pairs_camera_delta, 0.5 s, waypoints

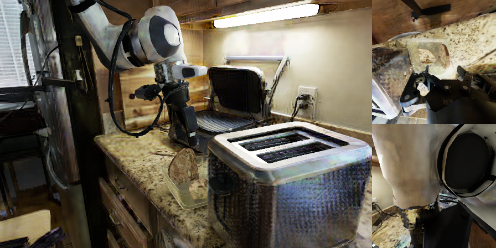R 1 51 648, 19 96 21, -37 -12 92, 88. Camera 361, -3 -95 -30

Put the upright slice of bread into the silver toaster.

position x=+2 y=+28 z=+2 rotation rx=+0.2 ry=-0.9 rz=-0.2
